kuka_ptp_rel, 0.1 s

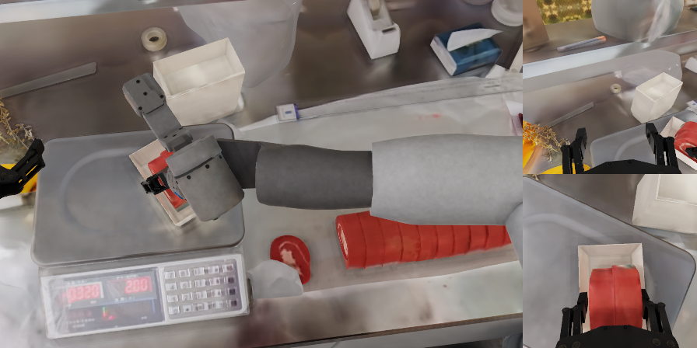R joints 79 4 -95 -80 127 28 -59, 480 145 156, 48 26 -84, 48 -88 0, 60. L joints 13 29 -29 -125 -30 46 -25, 469 331 300, 93 -26 -27, -27 -96 0, 72. Camera 120 47 868, 43 -5 -90, -12 -99 0

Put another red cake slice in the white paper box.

R: PTP_REL {A1 1.17, A2 0.27, A3 1.03, A4 -0.74, A5 1.42, A6 0.62, A7 -1.21}
R: GRIP(60.9)
